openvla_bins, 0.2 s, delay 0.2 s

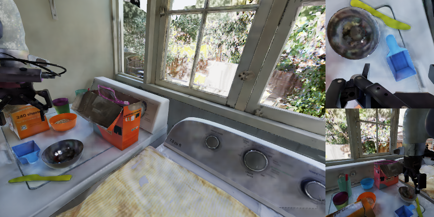R -438 45 419, -9 94 32, -85 9 -52, 88. Camera 430, 12 -91 -40

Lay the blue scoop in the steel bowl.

121 136 134 132 114 123 255
